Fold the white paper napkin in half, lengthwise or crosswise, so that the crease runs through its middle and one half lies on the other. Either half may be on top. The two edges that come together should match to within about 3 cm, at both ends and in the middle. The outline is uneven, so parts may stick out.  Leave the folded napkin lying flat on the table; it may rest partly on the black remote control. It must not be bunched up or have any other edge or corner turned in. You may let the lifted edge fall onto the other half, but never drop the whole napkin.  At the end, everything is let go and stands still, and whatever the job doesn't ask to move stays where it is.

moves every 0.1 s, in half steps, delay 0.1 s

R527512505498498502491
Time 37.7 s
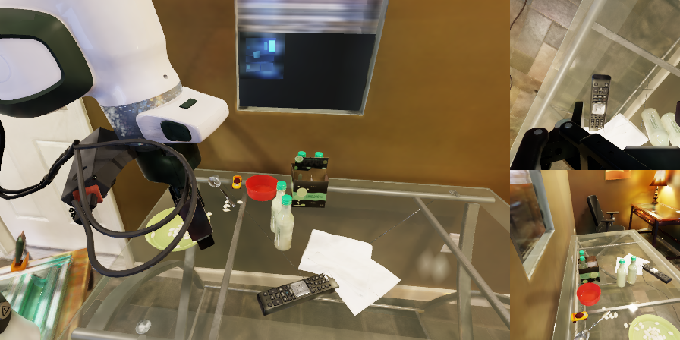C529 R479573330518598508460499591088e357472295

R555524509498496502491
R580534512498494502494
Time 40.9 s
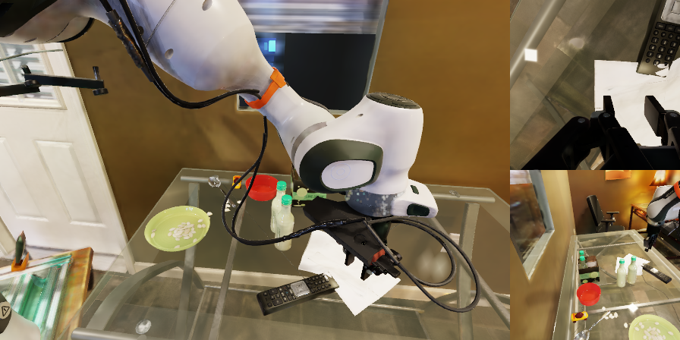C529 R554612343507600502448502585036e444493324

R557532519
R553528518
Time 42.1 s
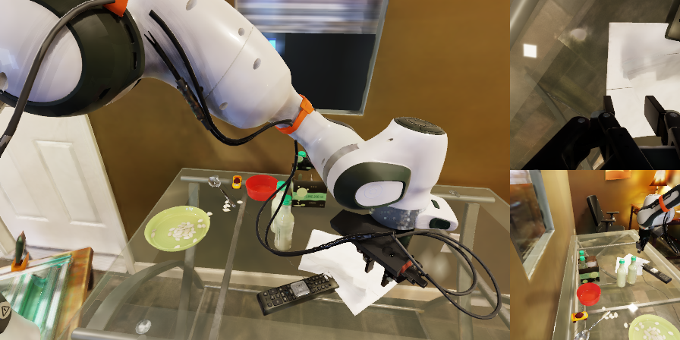C529 R567621346507600502447502585036e454508327

R507498507
R505498505
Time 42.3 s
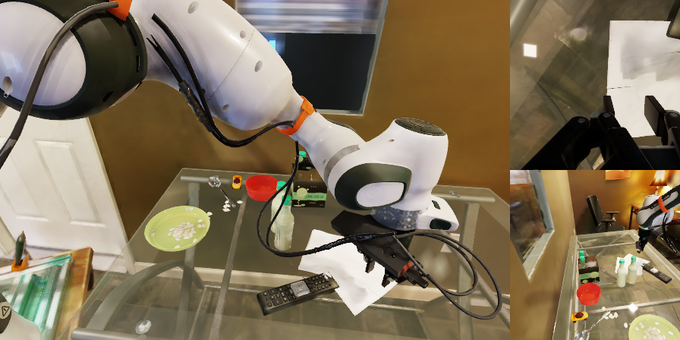C529 R568622346507600502447502585036e454509327

R503498505
R503498505
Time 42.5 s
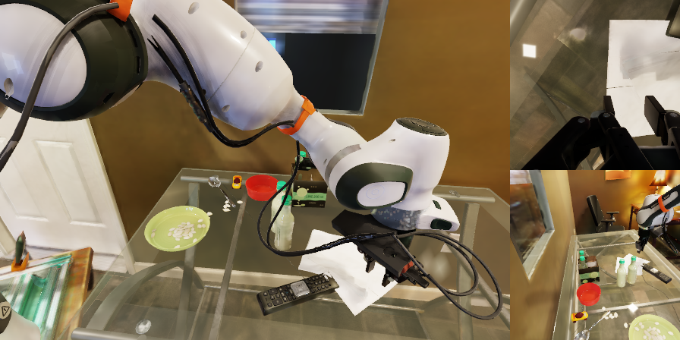C529 R568622346507600503447501585036e454509327

R503500504
hold
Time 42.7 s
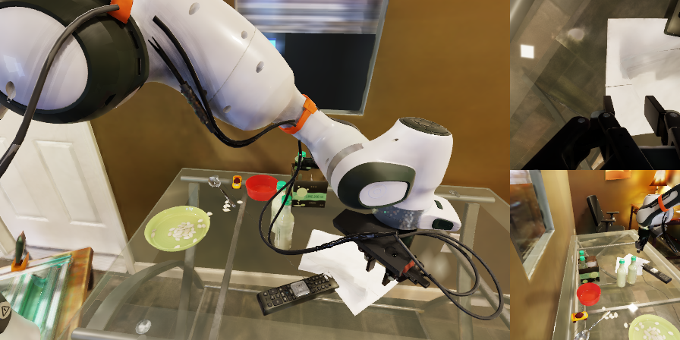C529 R568621347506600504447500585036e455509326

hold
hold
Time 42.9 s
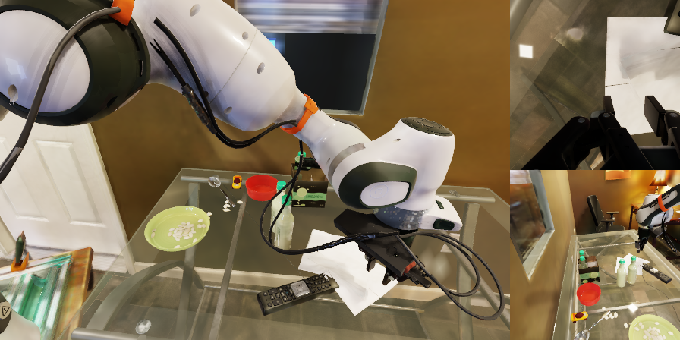C529 R568621347506600504447500585036e455510326

hold
hold
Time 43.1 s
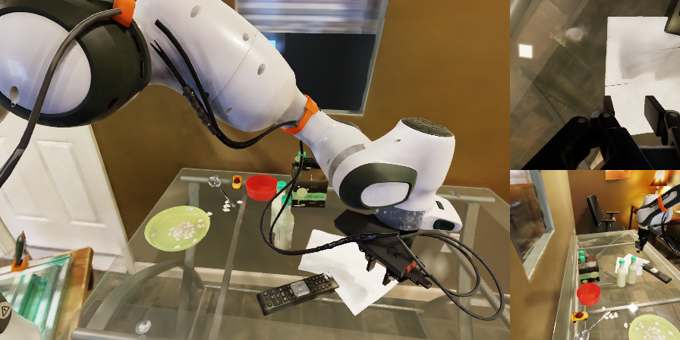C529 R568622347505600504447499585036e455510326

hold
R504502499
R508506500
R510510500
R515512501
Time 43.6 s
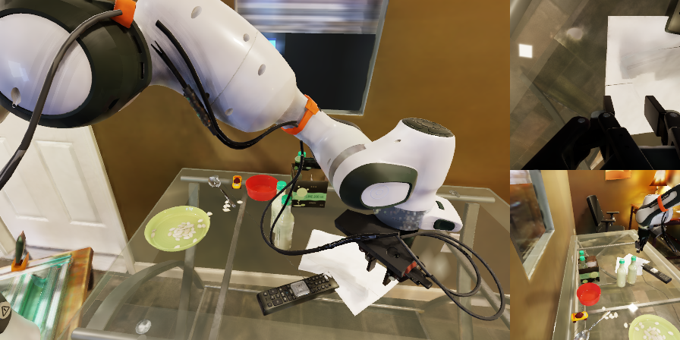C529 R569622347505600504447499585036e455510326

R516514501
R516514501
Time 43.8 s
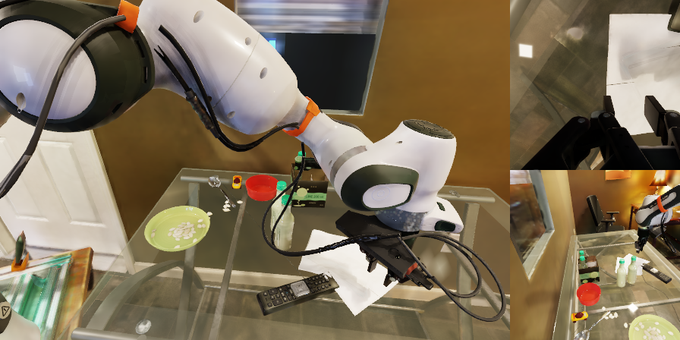C529 R569622347505600504447500585036e456511326

R517514503
R517514503
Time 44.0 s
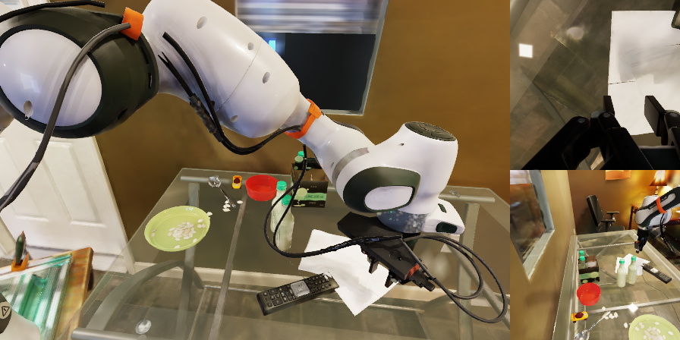C529 R570623347505600504447500585036e457513326

R517512503
R517512503
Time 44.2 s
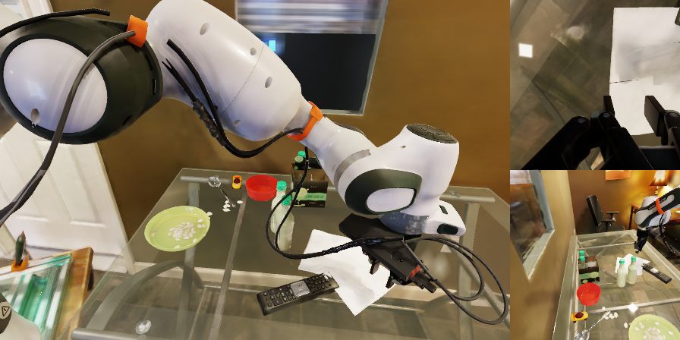C529 R571624347505600504446500584036e457514326

R519514502498500498500
R517512503
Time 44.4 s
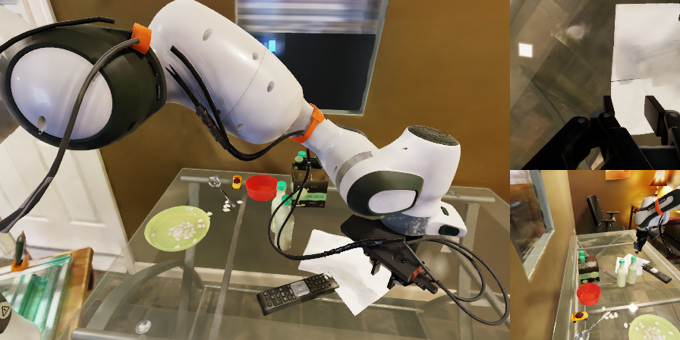C529 R572625347505600504446500584036e458516326

R519514502
R518514500
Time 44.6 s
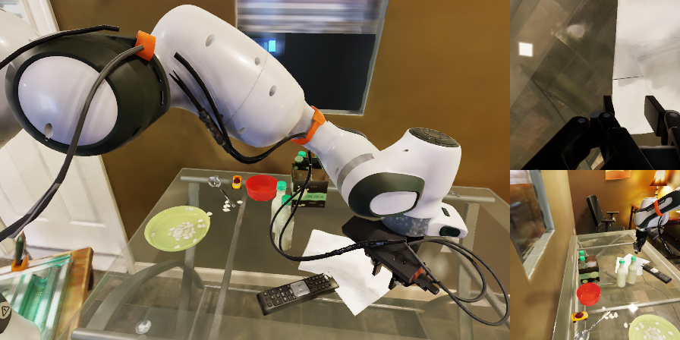C529 R573626348506600504446500584036e458517327

R518512500
R514516499
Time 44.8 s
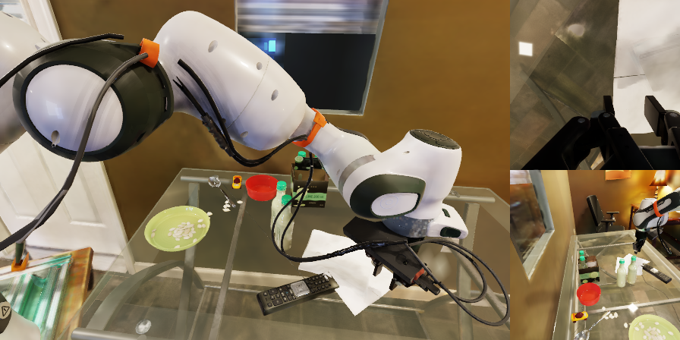C529 R574627348506600504446500584036e459519327

R510518498
R508516498
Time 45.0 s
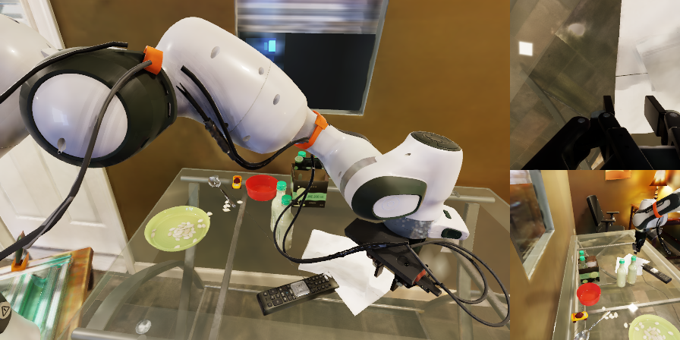C529 R575628348506600504446500584036e460520327

R505516497
R506516499
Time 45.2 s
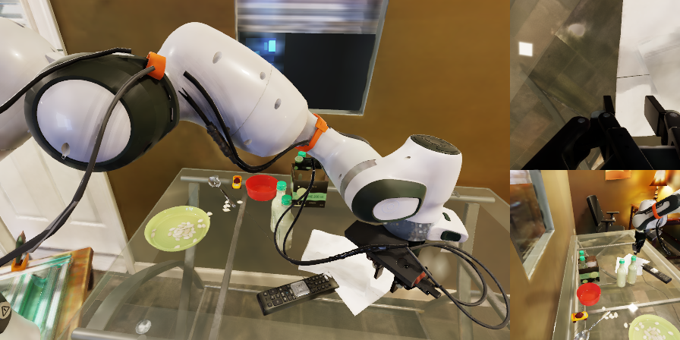C529 R575629348505600504446500584036e460521327

R506514499
R506516499
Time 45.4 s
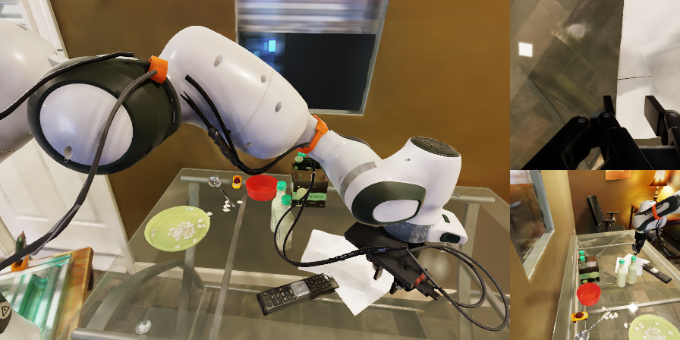C529 R575630348505600504446500584036e460522327

R506518499
R506516499
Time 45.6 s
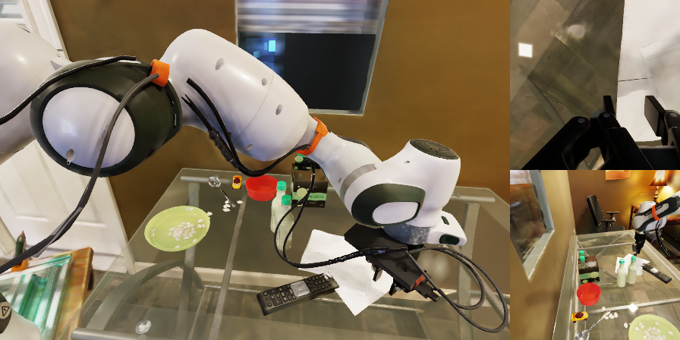C529 R575631348505600503446500584036e460523327

R508516498
R508518500
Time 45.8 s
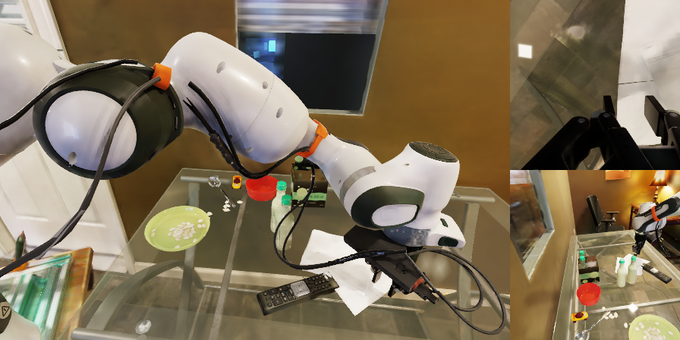C529 R574632348504600503446500584036e461523327

R510516500
R510518500
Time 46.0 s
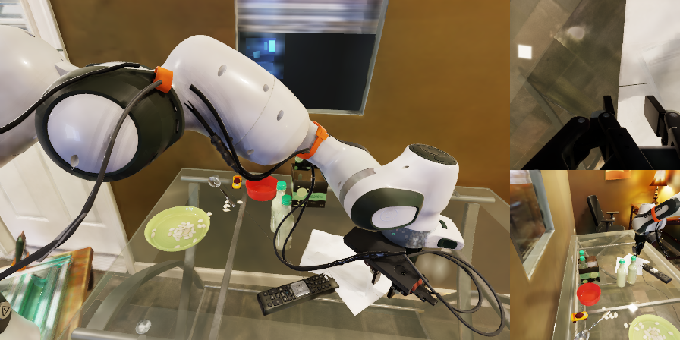C529 R574634348504600503446500584036e461524327

R510518500
R510516500
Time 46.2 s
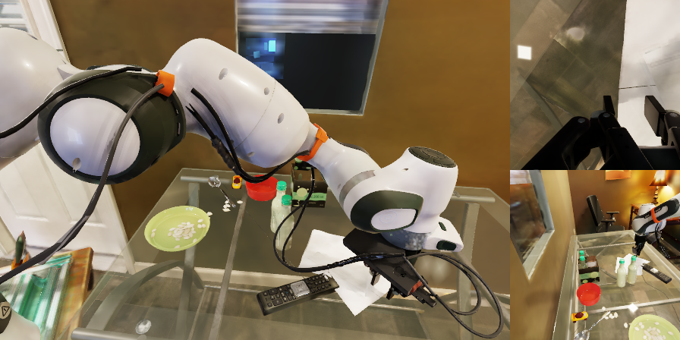C529 R574635348504600503446499584036e461525327

R513516502
R513518502501502494500
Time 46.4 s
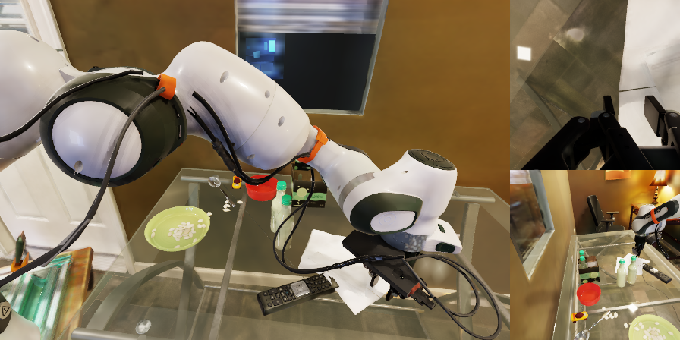C529 R574636348503600503446499584036e461525327

R513518502501502494500
R512524500501502494500
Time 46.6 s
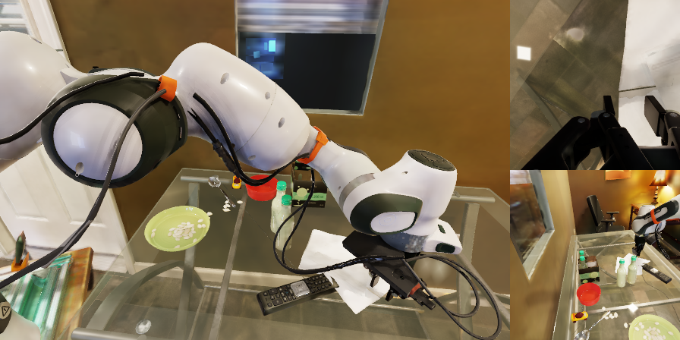C529 R574636348504600503446499584036e461526327

R510528500
R510530500
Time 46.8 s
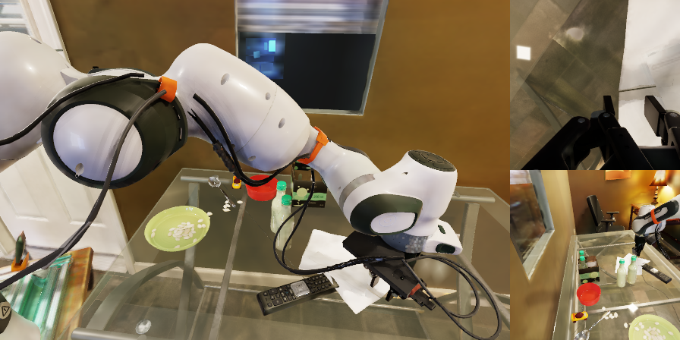C529 R574636348504600504446499584036e461526327

R510532500
R510532500
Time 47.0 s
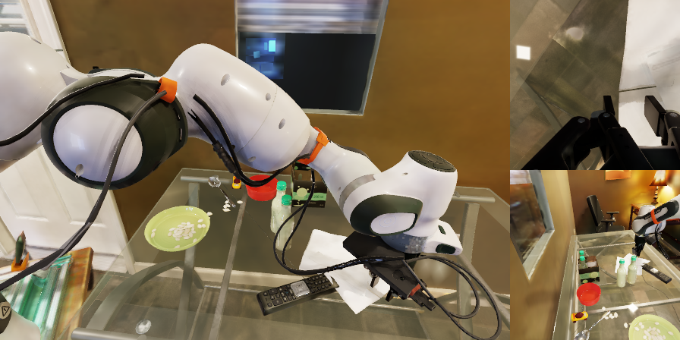C529 R574636348504600504446499584036e461526327

R500500500500500500500
hold
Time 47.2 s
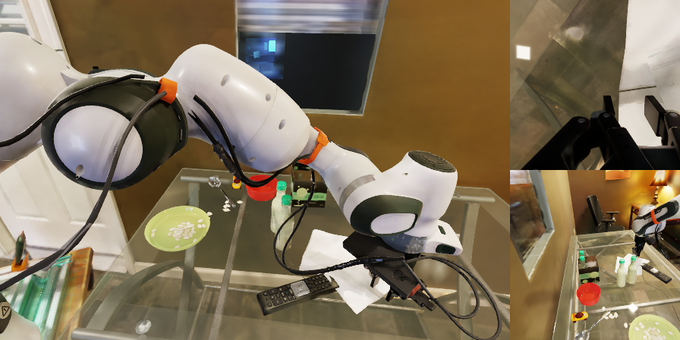C529 R574636348504600504446499584036e461526327

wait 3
R498506498500500498500
R498510498499500496500
R498510500499500496463
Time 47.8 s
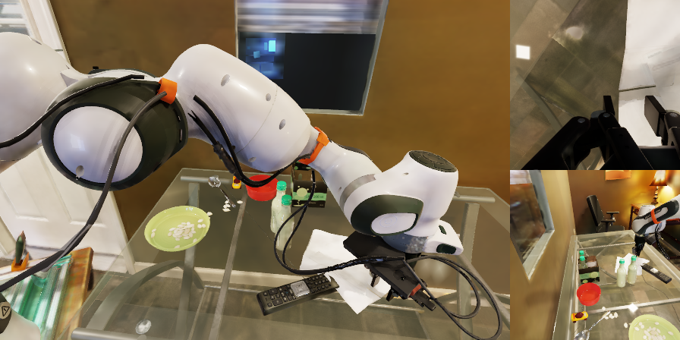C529 R574636348504600504446499584036e461526326

R498510498499500496463
R500510498499500496467
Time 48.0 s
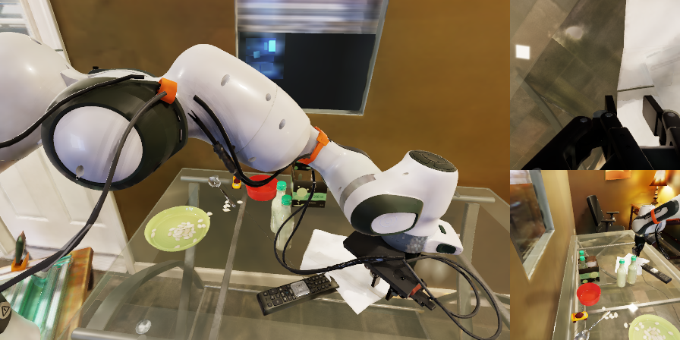C529 R574636348504600504446499584028e461526326

R499510494497502496477
R499510494497500496487
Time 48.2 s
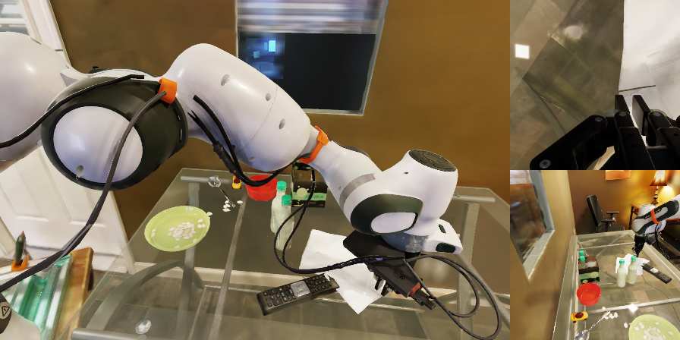C529 R574636348504600504446498584011e461526326

R499508496499500496491
R499508496497500496491
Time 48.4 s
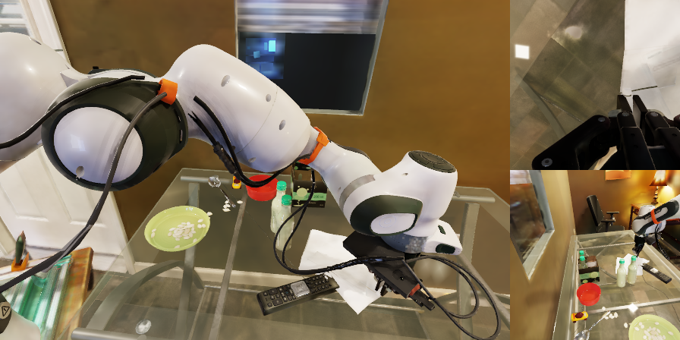C529 R574636348504600504446499584009e461526326

R497506496497500496491
R495506497
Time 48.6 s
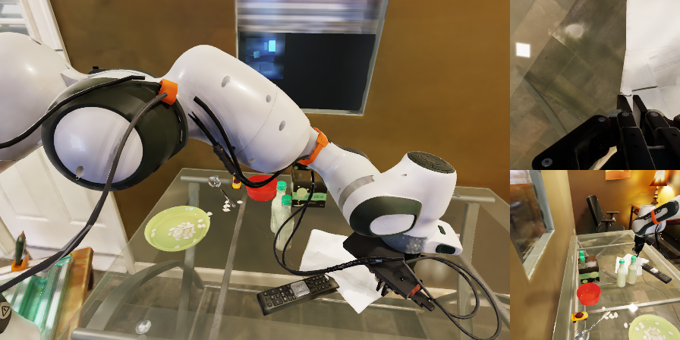C529 R575636348505600504446499584009e461526326

R493506497
R493506495
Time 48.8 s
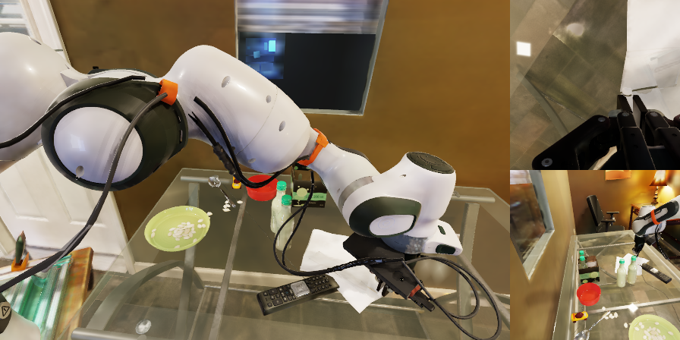C529 R575636348506600504446499584009e461526326

R491506496
R491494498486500491492
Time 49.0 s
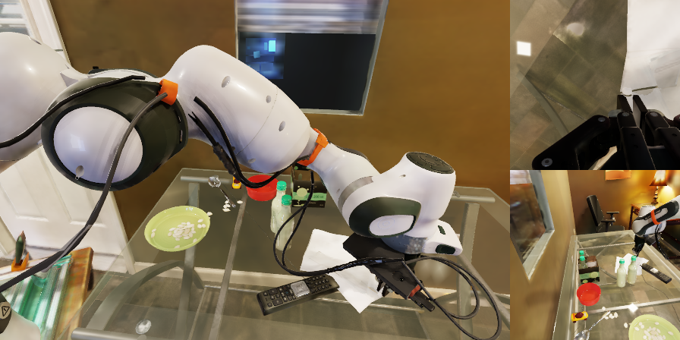C529 R575636348506600504446499584009e461526327

R489480498476500481492
R480464504466500472492
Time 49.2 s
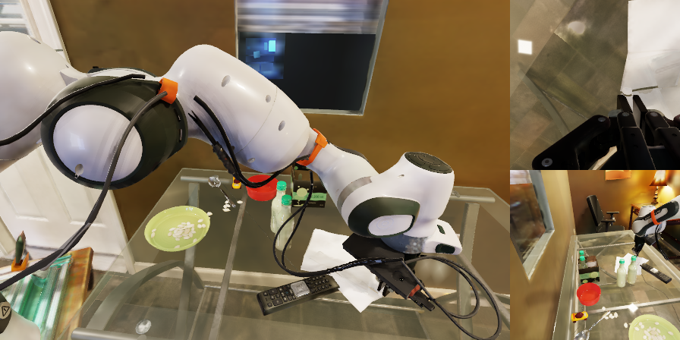C529 R576636348508600503446502584009e461525327

R469446510459502470492
R459424519461504471492
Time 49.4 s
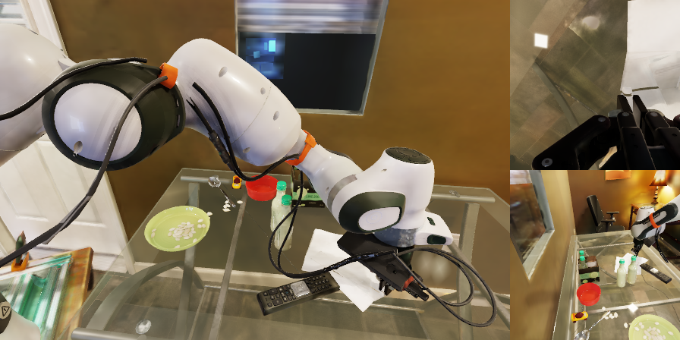C529 R576636349516599495445513583008e459522332

R453404520466504474492
R453382518480510482492
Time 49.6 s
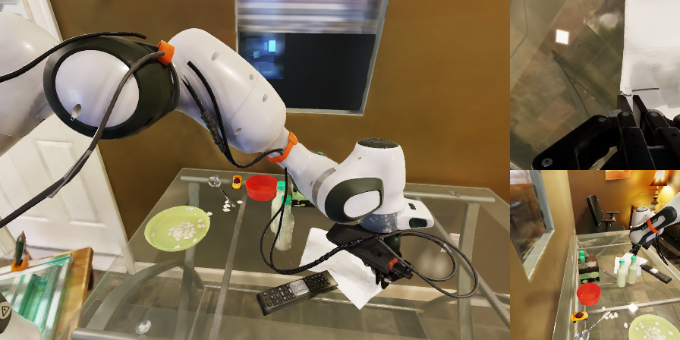C529 R575632352523596486446525581008e455518338

R453368512491516487492
R467354497505524497492
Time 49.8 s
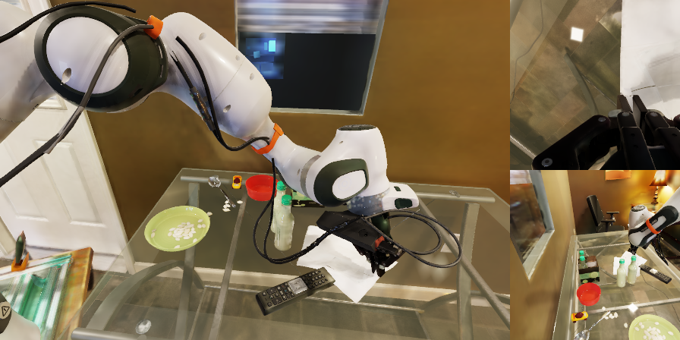C529 R573626355528594481449531580008e450513342

R476348482518532507492
R494350462523538514492
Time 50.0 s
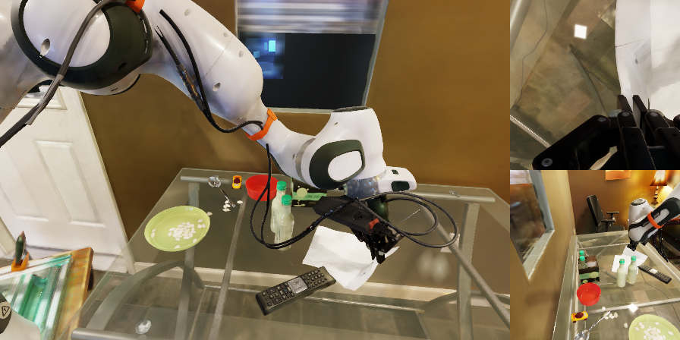C529 R572616356529594481453531583008e447507342

R510354451528540519492
R513396465524530516492
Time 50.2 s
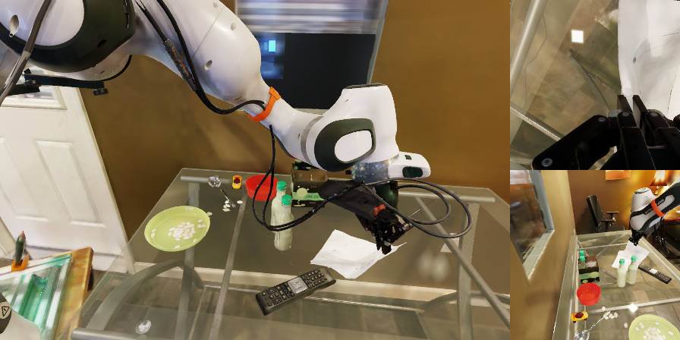C529 R571606353525595483460526588008e446503339

R511436485516518509492
R503472504507508507492
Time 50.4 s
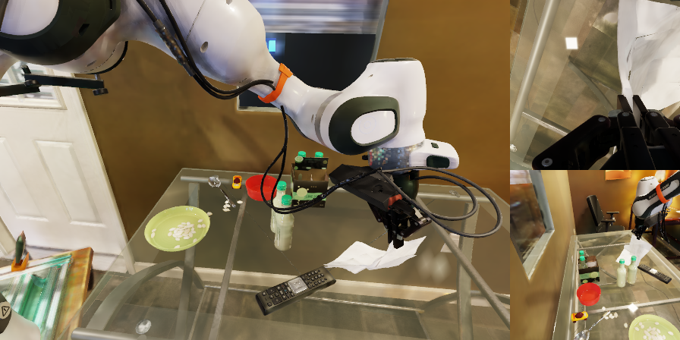C529 R573599349521597487465520592008e446500336

R495492517503504505492
R494492520503502505492
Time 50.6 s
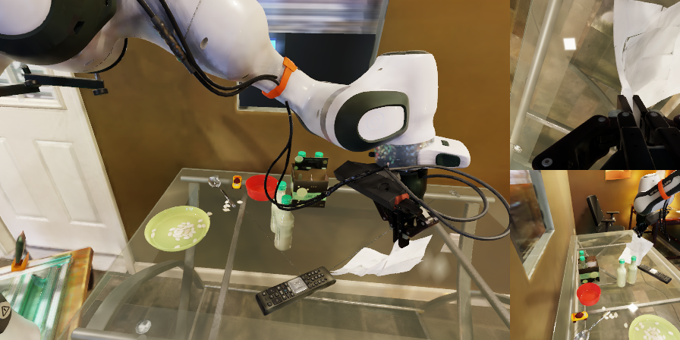C529 R573597347520597489468518593008e446500334

R497490515
R502490508
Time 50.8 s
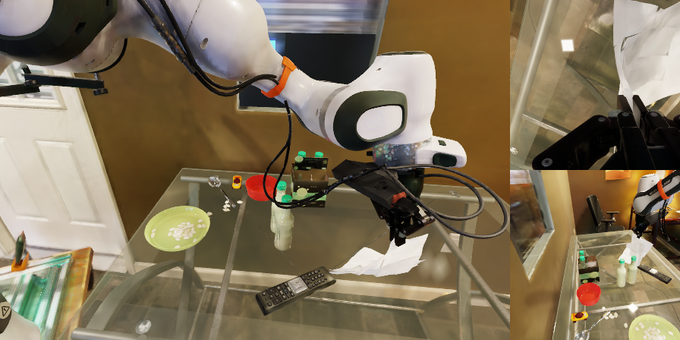C529 R573597349519598489467517593008e446500334

R504492501
R504496499
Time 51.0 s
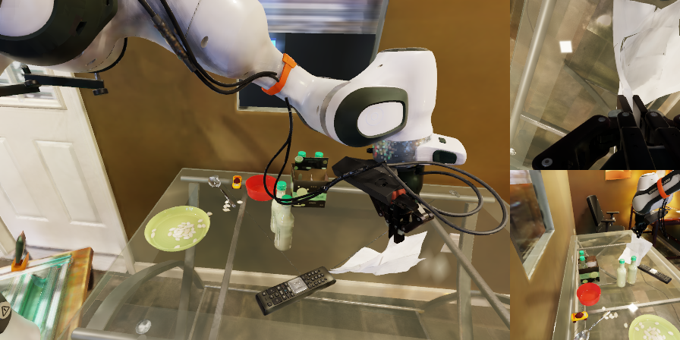C529 R572596350518598490467516593008e446500334

R504500497
R504504497
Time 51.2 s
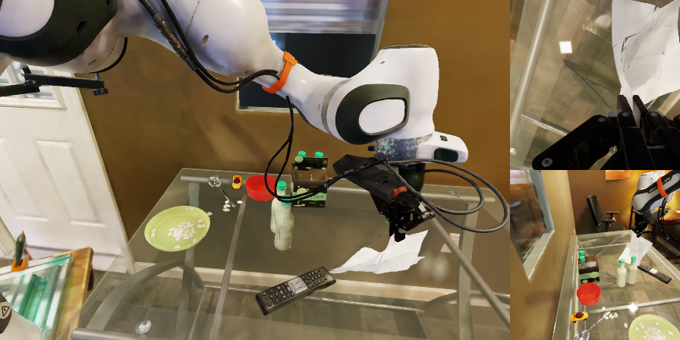C529 R573595350518598490468516593008e446500334

R502504498
hold
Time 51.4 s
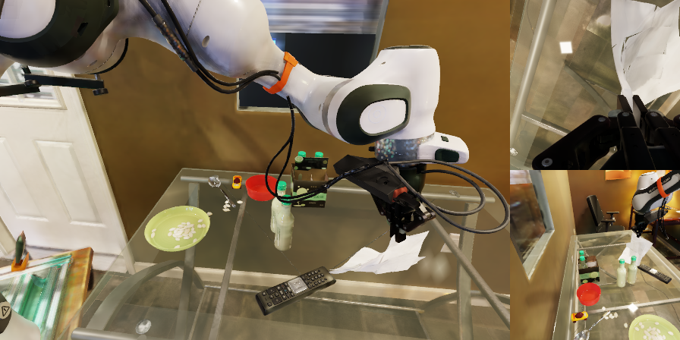C529 R573596349518598490468516593008e446501334

hold
hold
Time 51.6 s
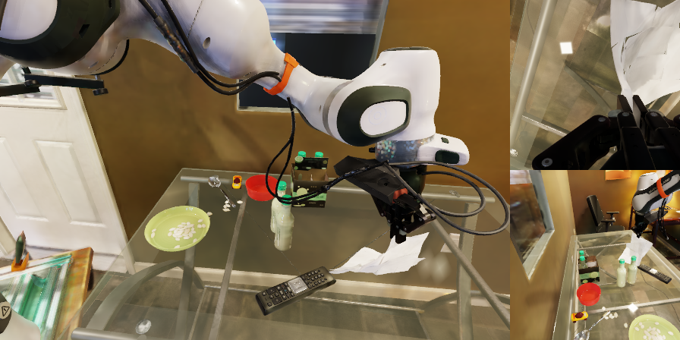C529 R573596349518598489468516593008e447501334

hold
R504484479505506503492
R508470458510510508492
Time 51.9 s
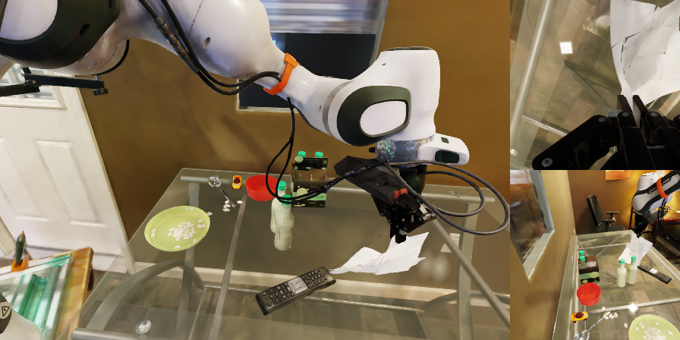C529 R573596349518598489468516593008e447501334

R508462439512514510492
R507460435515512511492
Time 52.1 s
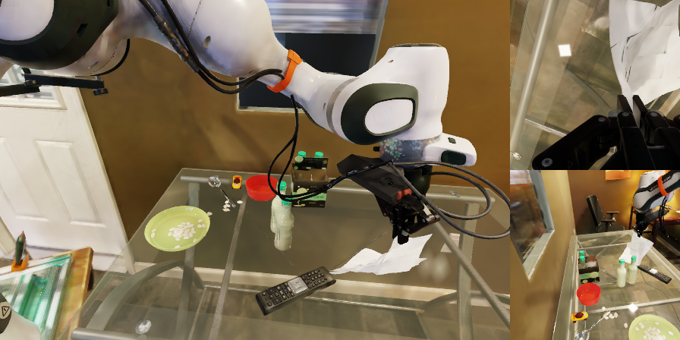C529 R573594346516598491472513595008e447501332

R503468444512508510492
R499478467509502506492
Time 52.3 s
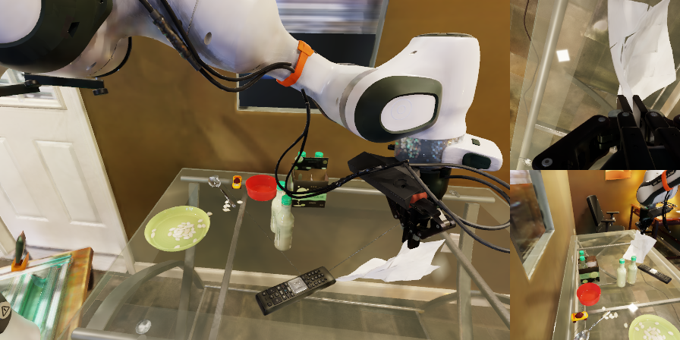C529 R575591341513599494476509597008e449501329

R496484478507500505492
R491488484505500505492
